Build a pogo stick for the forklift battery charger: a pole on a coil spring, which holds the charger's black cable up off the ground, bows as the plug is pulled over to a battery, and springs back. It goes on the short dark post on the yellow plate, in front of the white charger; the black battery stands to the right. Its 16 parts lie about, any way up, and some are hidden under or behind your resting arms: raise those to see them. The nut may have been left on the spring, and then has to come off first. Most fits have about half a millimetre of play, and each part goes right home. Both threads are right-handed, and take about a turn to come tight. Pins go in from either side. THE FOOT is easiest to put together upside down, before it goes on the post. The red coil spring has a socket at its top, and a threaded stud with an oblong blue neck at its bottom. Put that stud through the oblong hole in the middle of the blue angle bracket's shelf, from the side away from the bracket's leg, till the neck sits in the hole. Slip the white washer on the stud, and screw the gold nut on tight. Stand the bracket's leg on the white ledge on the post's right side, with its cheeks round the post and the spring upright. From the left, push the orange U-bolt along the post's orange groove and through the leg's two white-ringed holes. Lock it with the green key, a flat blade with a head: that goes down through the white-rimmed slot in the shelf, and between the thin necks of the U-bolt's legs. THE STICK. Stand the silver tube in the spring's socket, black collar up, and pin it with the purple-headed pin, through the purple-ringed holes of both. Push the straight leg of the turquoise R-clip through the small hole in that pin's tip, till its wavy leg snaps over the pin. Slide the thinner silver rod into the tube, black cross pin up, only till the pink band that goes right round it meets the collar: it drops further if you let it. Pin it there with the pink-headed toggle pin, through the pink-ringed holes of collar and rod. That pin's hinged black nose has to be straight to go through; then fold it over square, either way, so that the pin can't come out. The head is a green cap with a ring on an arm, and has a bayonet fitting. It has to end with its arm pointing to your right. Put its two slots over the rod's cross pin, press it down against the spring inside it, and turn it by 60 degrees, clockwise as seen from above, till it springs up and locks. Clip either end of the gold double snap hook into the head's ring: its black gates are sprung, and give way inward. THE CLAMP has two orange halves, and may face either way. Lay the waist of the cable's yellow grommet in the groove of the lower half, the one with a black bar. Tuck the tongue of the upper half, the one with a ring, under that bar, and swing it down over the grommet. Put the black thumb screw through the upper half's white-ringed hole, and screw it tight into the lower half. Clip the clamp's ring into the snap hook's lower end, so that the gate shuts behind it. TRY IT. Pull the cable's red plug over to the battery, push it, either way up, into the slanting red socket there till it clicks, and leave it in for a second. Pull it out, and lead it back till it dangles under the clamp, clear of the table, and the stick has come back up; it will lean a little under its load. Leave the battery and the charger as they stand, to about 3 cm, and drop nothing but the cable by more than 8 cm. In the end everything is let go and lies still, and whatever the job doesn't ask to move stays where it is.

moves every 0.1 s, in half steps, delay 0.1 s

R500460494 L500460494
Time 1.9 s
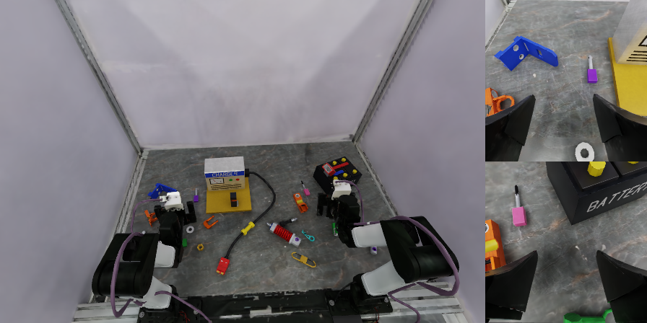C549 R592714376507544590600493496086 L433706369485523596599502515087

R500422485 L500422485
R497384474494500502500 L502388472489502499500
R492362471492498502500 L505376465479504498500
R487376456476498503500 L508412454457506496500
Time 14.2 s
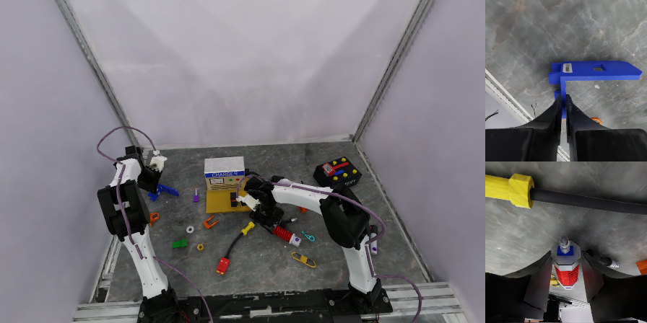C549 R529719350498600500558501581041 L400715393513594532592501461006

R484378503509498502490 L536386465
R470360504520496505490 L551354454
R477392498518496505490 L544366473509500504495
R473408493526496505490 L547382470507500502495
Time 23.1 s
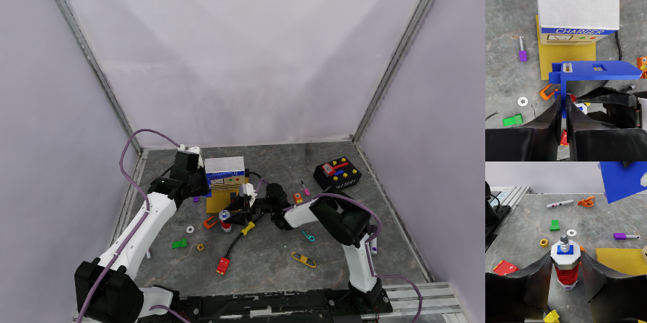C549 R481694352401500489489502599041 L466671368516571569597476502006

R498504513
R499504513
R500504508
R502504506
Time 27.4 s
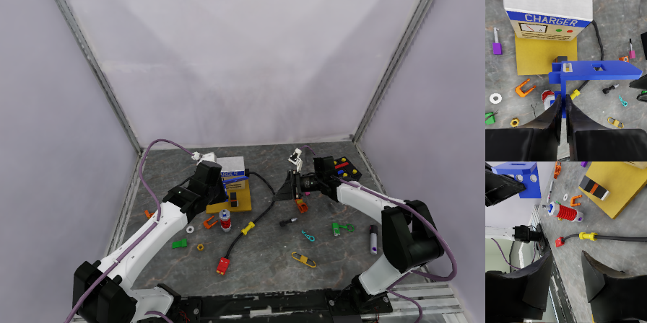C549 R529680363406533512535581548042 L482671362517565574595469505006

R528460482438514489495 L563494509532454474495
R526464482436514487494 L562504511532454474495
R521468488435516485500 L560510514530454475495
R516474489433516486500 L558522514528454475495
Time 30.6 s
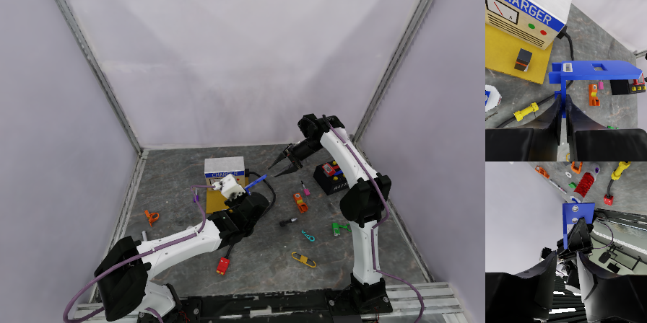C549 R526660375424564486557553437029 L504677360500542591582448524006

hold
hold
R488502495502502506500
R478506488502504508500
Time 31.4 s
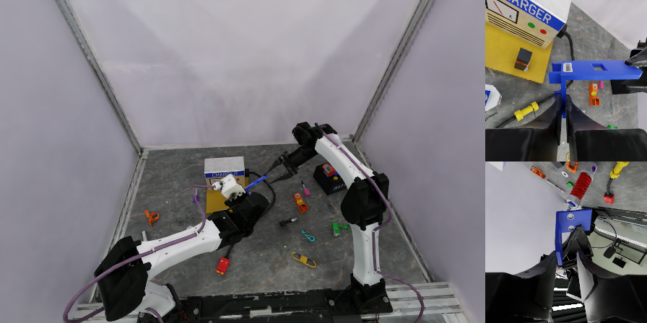C549 R521666373424562482556549433029 L504677360501542591582448524006

R485476498515502508500
R486486496512502505500
R486488494509502504500
R485486492511500503500
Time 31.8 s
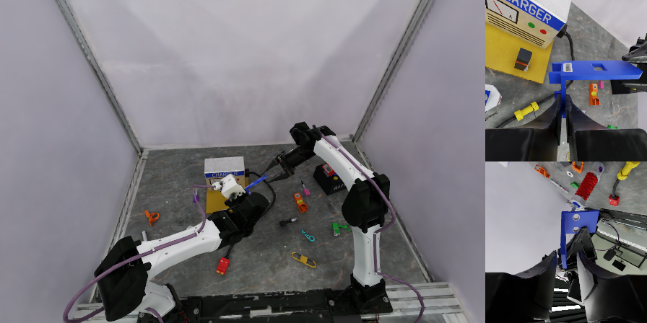C549 R519666373422561484554552434029 L504677360501542591582448524006

R485486492511500503500
R490482493512502505500
R496480495511502503500
R501476496511502503500
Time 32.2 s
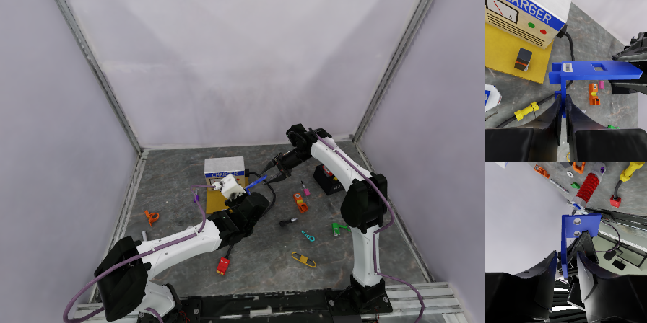C549 R516668373422561484554552434029 L504677360501542591582448524006

R503472497513500502500
R503472495513500502500
R503472495513500502500
R503474495511500503500
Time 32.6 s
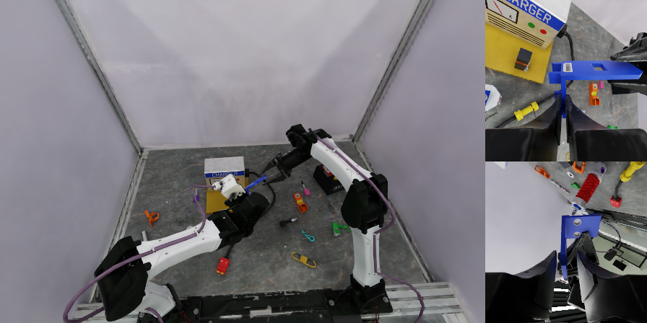C549 R516667373422561485554553434029 L504677360501542591582448524006

R503484497509500502500
hold
R501514502
R501516502
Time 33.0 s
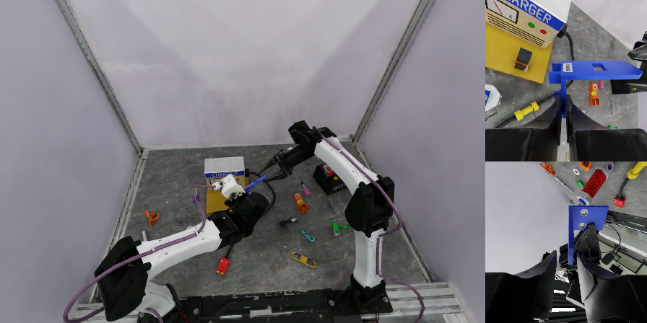C549 R516663372421560488552557437029 L504677360501542591582448524006

R499514502
R499510504
R499510504
R501510502
R501508502
R499508502
R499508502
R501512502
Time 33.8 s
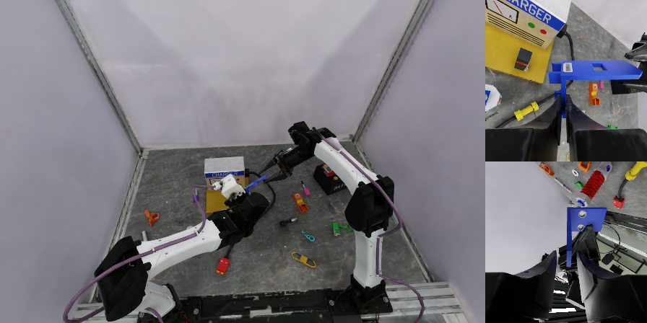C549 R516664372421560488553557437029 L504677360501542591582448524006

R501516502
R501516502
R501512502
R501508502
R501506502
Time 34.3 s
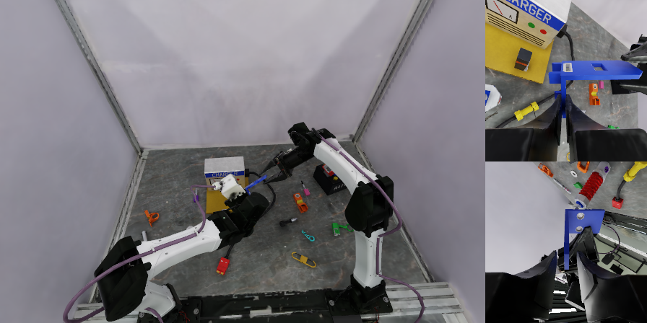C549 R517665372421560488553556437029 L504677360501542591582448524006

R501506502500500500471
R501506502500500500471
R501506502498500501482
R501504502500500500495
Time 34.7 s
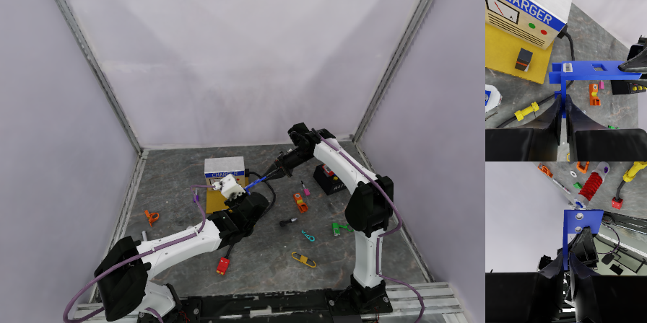C549 R517665372421560488553556437006 L504677360500542591582448524006

R501504502500500500495
R499504502500500500495
R501504502
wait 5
L502498499501500498517
L502498501501500498517
L502498501501500498516
R499494498
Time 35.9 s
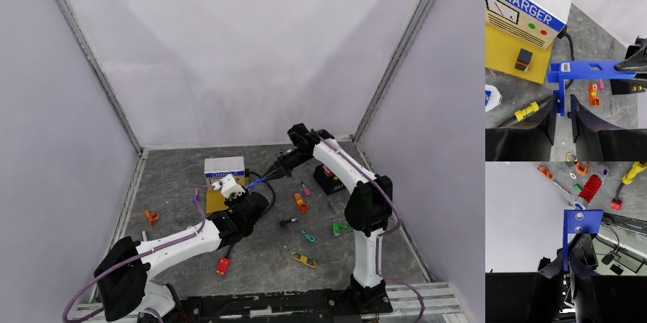C549 R516667372422561488553556436006 L504676360500542591582447524021

R501488496 L500506500
R501486496 L500506500
R501486496 L499506498
R501486496 L496492457497500503500
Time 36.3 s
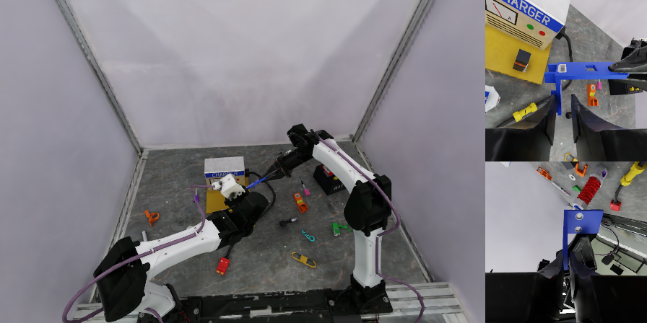C549 R516668373422561488553556436006 L504676360501541591581446524022

R499486496 L493476419
R499486496 L457494402484508509500
R499486496 L420516404475512514500
R499488498 L383552428463514523507
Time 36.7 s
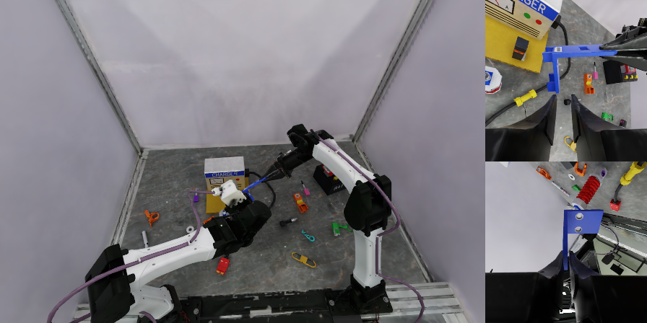C549 R517668372422561487554555436006 L504672350506543590581446520022

R500486500 L379580435454520528507
R499482496523488508495 L392592442449528531508
R498478492544474514495 L402596441445536533500
R497476488562464520495 L412592446444540531506
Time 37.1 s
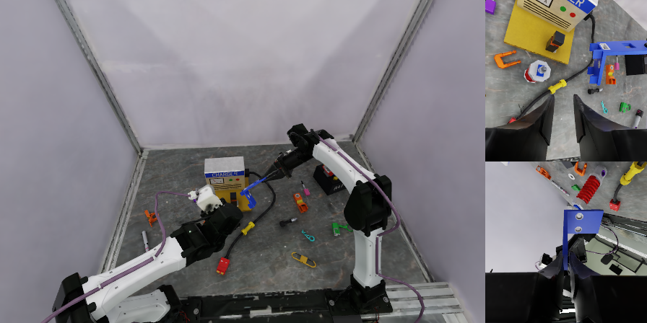C549 R517667372422561487554556437006 L488676344506554584584452525029

R496472487574458525495 L417588449444542529500
R496468485581456527495 L425586455445546526507
R494472481581454527495 L430584458445548524500
R490482480582452526495 L434582467446550522506
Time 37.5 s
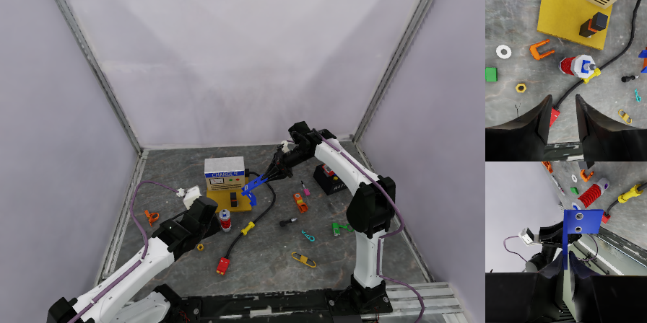C549 R517665371419558491557576469006 L470688340507574566592469525037

R488490481582452524495 L440580474446550522500
R486494481582454524495 L446578484445550520506
R487494483584454526495 L450570494447550517500
R487492485586456525495 L453556511450548514506
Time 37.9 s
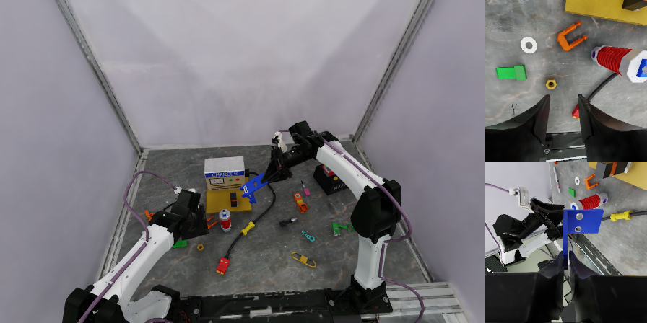C549 R516664369415553493552585509006 L458700338506590543597485517043

R486492487589456526495 L456542527455546511500
R484492488589458526495 L457540539457544510500
R482494489589458526495 L456542544457542510500
R480498489591458528495 L458546550455542511500
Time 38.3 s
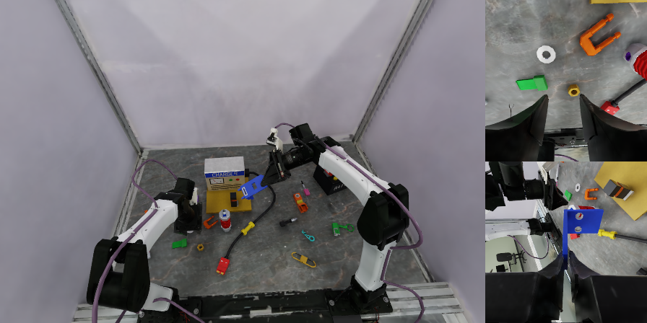C549 R515664367412547494538579548006 L450709344504598520600495504047

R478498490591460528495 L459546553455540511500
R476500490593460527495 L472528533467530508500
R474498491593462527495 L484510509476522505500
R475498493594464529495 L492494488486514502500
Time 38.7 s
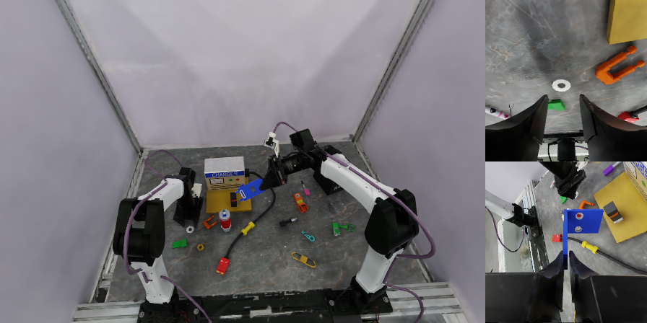C549 R514665364409540494520557580006 L445717354501600504599499490047

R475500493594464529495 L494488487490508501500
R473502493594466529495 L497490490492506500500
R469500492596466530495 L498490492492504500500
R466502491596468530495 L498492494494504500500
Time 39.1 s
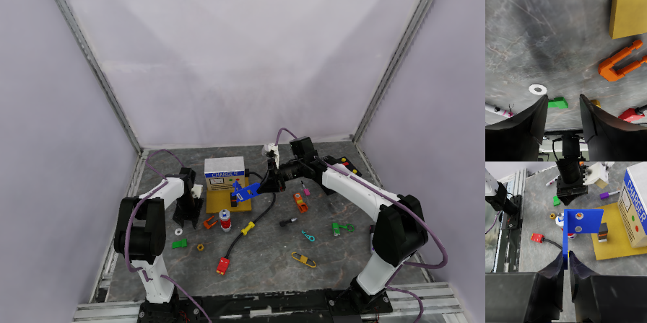C549 R511668362406533493501524597006 L444717353500600501599500486047

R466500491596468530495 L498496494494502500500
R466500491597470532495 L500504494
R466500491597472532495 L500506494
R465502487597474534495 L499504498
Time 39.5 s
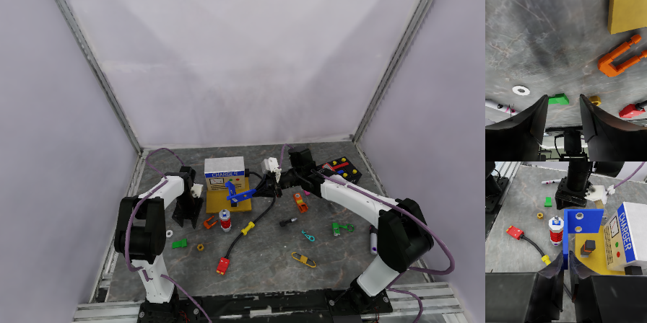C549 R507671360404526490485484598006 L444716352500600498599500485047

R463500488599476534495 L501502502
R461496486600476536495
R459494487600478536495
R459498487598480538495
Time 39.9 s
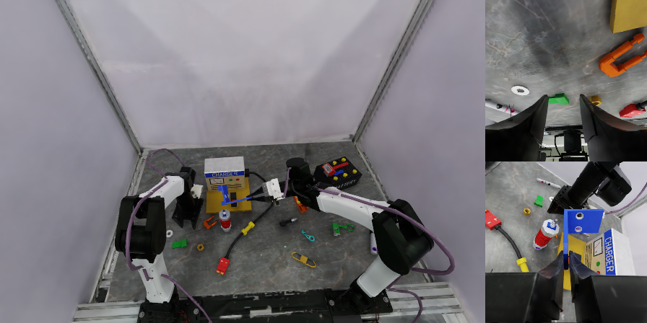C549 R502674357403518486478446581006 L444716352500600497599500485047

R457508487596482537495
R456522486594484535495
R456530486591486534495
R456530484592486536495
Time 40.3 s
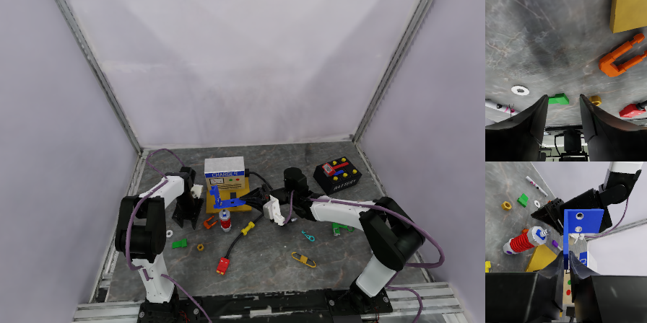C549 R496675354402510481482414548006 L444716352500600497599500485047

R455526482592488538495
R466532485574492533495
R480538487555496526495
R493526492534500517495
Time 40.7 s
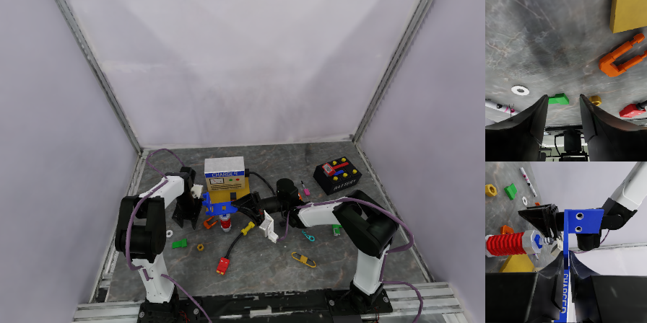C549 R489680352403505476491402516006 L444716352500600497599500485047

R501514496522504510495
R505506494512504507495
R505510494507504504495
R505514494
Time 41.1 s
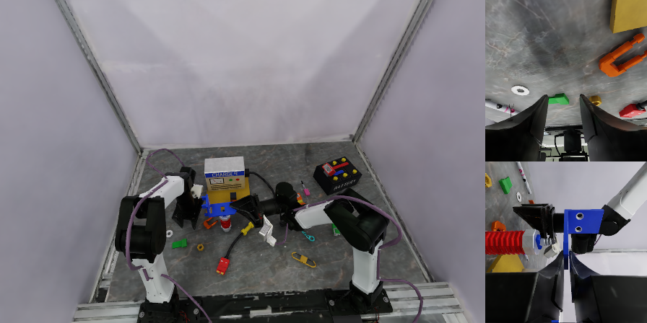C549 R488681352403501475498400502006 L444716352500600497599500485047

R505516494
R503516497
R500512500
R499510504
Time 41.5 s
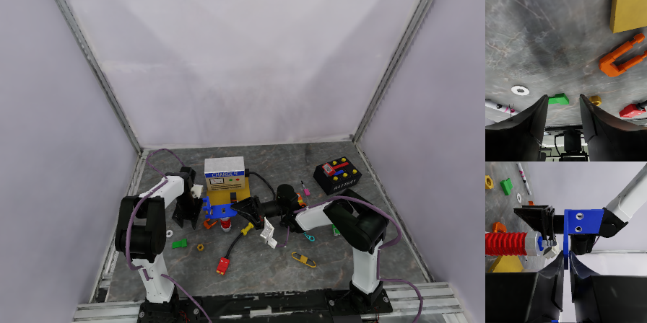C549 R489682350403501475499400500006 L444716352500600497599500485047

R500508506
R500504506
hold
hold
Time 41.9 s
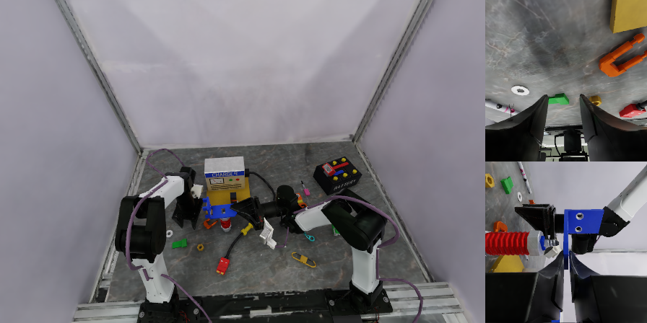C549 R489683351403501476499400500006 L444716352500600497599500485047

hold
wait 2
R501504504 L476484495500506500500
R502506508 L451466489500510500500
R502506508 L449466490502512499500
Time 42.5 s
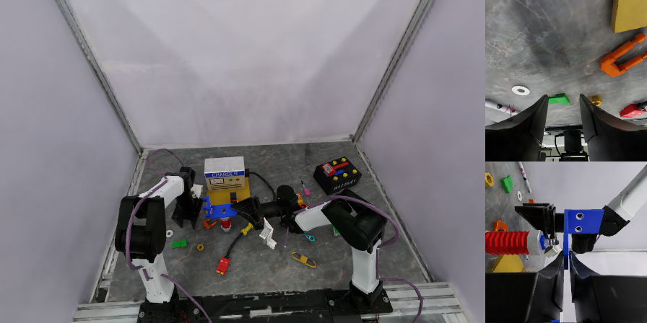C549 R489683351403501476499400500006 L443716352500600497599500485047

R501506510 L440466488504518499500
R500502508500496500495 L445470489506522500500
R501500510 L445476489506524500500
R501496512 L459482489504520501500
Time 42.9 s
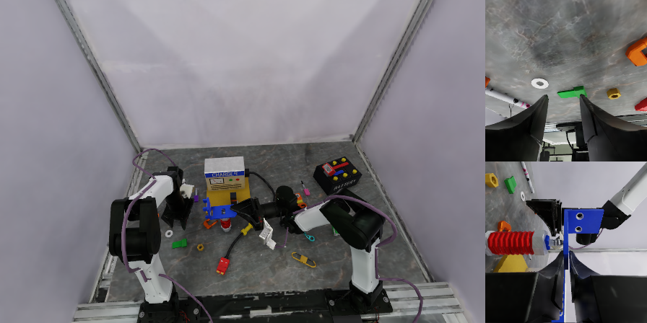C549 R489685351403502476498400502006 L433714351500600497598499482047

R501492512 L467494487502518501500
R501488512 L475502484502518499500
R499488511 L477506484500516500500
R499488511 L476508482500514500500
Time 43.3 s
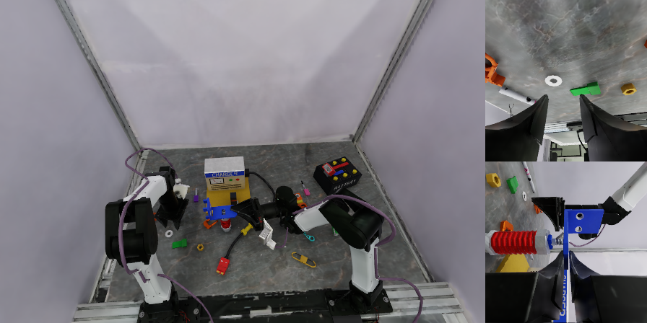C549 R489686351403502476498400502006 L428713350500600497597499477047

R498490509 L480508483501512502500
R500494506 L483510486502512501500
L486512487502512501500
L484510488502510501500
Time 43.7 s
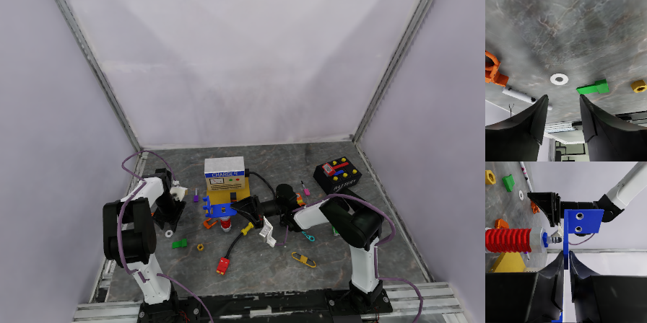C549 R489684352403501475499400501006 L425715349501600496596498474047

L485508492502510501500
L491506490502508501500
L495504491502508499500
L499504490502506499500
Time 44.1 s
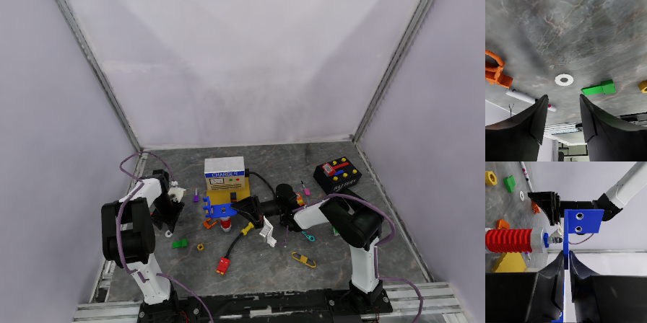C549 R489685352403501474498400501006 L423716349501600497596498472047

L499504490502506499500
L499502490
L501502489
L500500492
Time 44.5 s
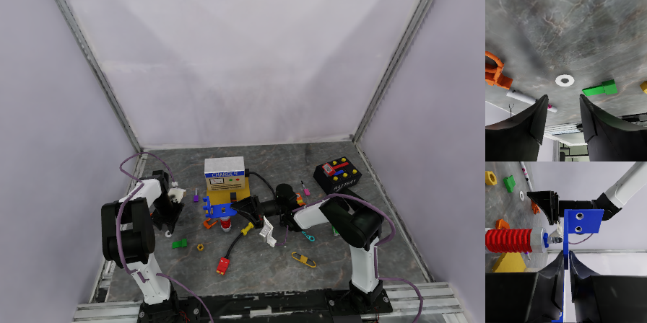C549 R489685352403501474498400501006 L423716348501600496596498471047

L499496498
L499494502
L499496502
hold
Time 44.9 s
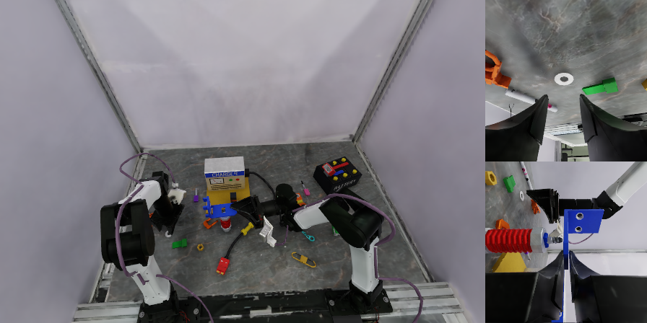C549 R489685352403501474498400501006 L423716347501600498595499469047

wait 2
R502500501 L502514501498498501500
L503526503
R503500503 L504536505497496503500
R504502505502502501495 L504542505
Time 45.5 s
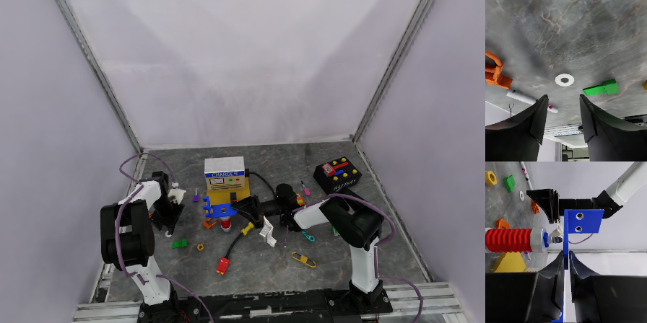C549 R489685352403501475498400501006 L423717348500600499595499469047

R503504503 L503546503494496502500
R502506501 L504548499494496502500
R502504499 L504536499
R502504499 L504526501
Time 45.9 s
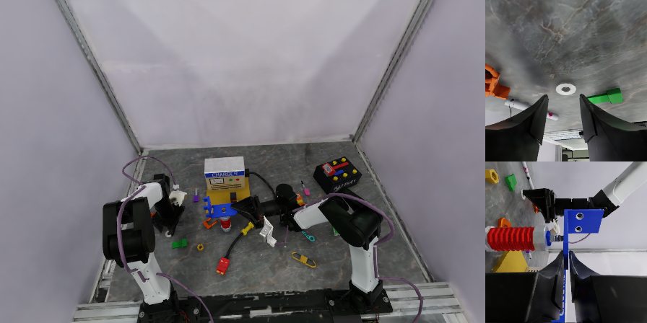C549 R489686353403502475498400501006 L422720348500600499595500469047

R502504499 L504518501
R502506499 L506516500
R502504499 L506516498496496499500
R502504499 L505516496496496499500
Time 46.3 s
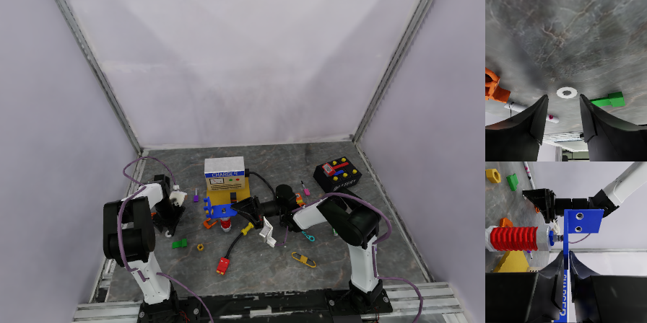C549 R489687353403502475498400501006 L422722348499600499595500469047

R502504499 L505514496
R501506498 L505510496
R503508497 L504504499
R503510497 L504504499
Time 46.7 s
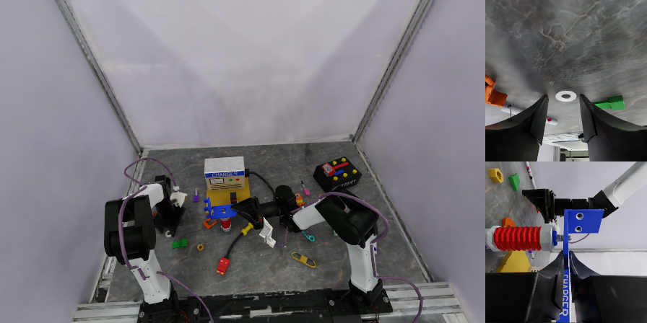C549 R489688353403502475498400501006 L422723348499600498596500471047

R503510497 L504504499
R503512497 L504504499
R503508497 L504504499
R503504497 L504504499
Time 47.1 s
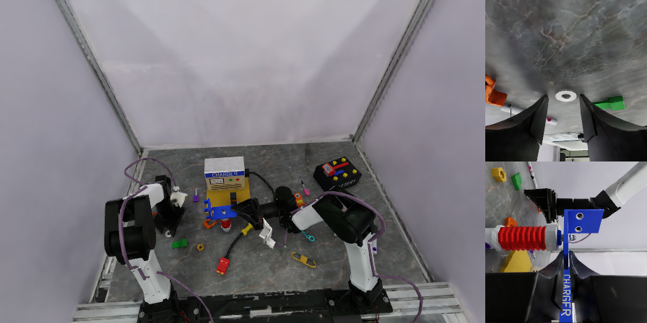C549 R489690353403502475498400501006 L422723348499600498596500471047

R503500497 L504504499
R503498497 L504504499
R503498497 L504504499
R503498497 L504504499
R503500497 L504504499
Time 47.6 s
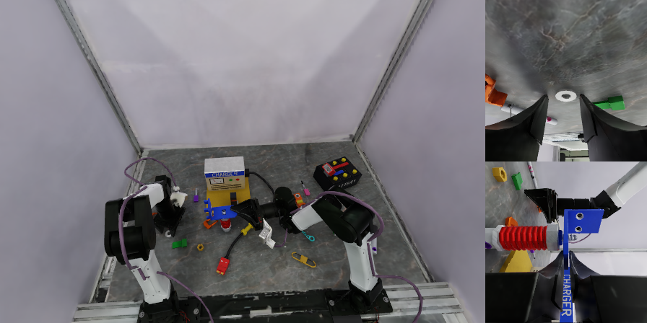C549 R489690353403501475499400500006 L422723348499600498596501471047

R503502497 L504504499
R503504497 L504504499
R503506497 L504504499
R503508497 L504504499
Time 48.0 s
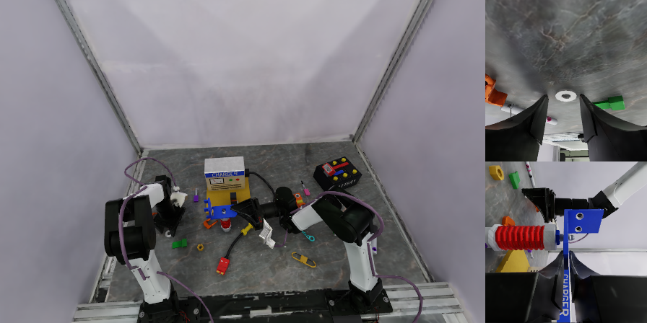C549 R489689353403500475500400499006 L422723348499600498596501471047

R503508497 L502504499
R503506497 L504504499
R501504498 L504504499
L502504499
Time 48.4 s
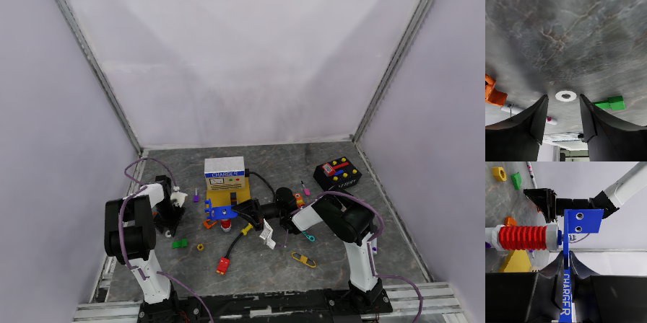C549 R489690353403501475499400500006 L422723348499600498596501471047

L502504499
L504504499
L502504499498500499460
L502504499498500499460
L502502499499502498465
